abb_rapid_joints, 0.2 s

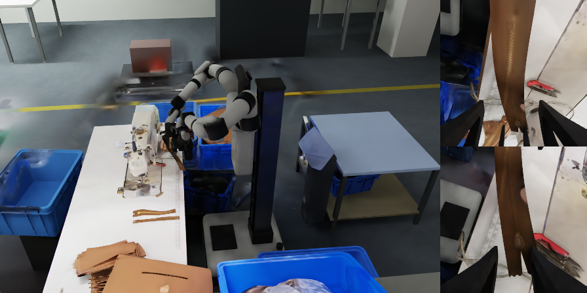R joints -54 70 -67 -126 15 8 -46, 396 -59 83, 0 61 -79, 94 27 20, 31. L joints -83 50 -85 -131 -110 -58 -8, 358 38 107, 26 -19 -95, 94 28 20, 52. Torso joints 520. Base. Camera 329 1641 1245, -9 -82 -56, -99 11 0
T_ROB_R: MoveAbsJ [-53.5,69.8,-67.4,-126.2,14.9,7.8,-46.3], vmax, fine, tool0;
T_ROB_R: g_MoveTo 30.8;
T_ROB_L: MoveAbsJ [-82.5,49.8,-84.9,-131.0,-109.9,-58.4,-7.8], vmax, fine, tool0;
T_ROB_L: g_MoveTo 51.7;
Set_torso [520.0];
Set_base [0.0,0.0,0.0];

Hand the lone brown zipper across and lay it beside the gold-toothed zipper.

T_ROB_R: MoveAbsJ [-53.5,69.9,-67.4,-126.2,14.9,7.8,-46.3], vmax, fine, tool0;
T_ROB_R: g_MoveTo 24.8;
T_ROB_L: MoveAbsJ [-82.8,48.3,-86.1,-129.2,-110.2,-57.1,-8.2], vmax, fine, tool0;
T_ROB_L: g_MoveTo 52.5;
